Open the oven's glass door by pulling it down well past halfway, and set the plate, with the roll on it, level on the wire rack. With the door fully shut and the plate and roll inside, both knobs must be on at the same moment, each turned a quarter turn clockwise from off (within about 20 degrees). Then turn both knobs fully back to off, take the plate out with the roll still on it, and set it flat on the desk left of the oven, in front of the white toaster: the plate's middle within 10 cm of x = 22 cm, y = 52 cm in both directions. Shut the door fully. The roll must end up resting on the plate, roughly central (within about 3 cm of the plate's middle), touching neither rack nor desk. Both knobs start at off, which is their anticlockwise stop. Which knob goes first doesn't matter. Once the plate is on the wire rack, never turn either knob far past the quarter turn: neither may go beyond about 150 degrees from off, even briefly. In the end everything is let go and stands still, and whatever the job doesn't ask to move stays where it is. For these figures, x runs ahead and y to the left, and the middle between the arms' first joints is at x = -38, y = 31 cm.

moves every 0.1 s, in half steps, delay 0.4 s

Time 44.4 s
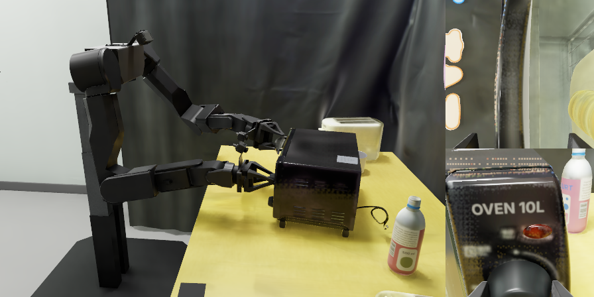C520 R538608496596499472472497404035e416621504 L550595542563508423489599502050e478597644

R502502500412498527500
R502502500418498524506
R502502500420498524500
R502500502432498521500
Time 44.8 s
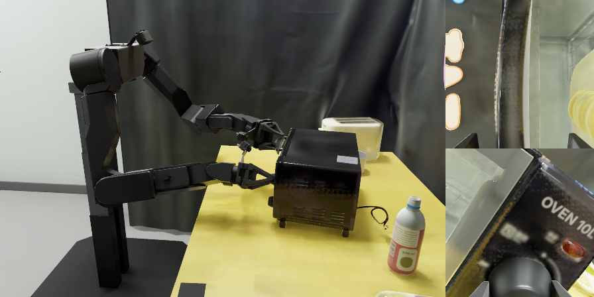C520 R537608496596499471477436427034e417615491 L550595542563508423489599502050e478597644

R504500502441498518500
R488500505467498509532
R475502511490498503532
R455498517500498500521
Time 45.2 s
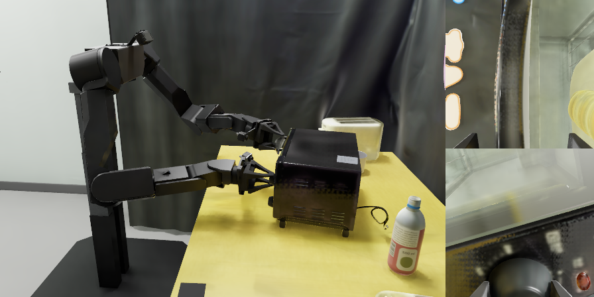C520 R537608496596499472492403477034e420607479 L550595542563508423489599502050e478597644

R442498526
R454494519 L500500500500500498461
R473490515 L500500500500500498461
R487488507 L500502500500500500476
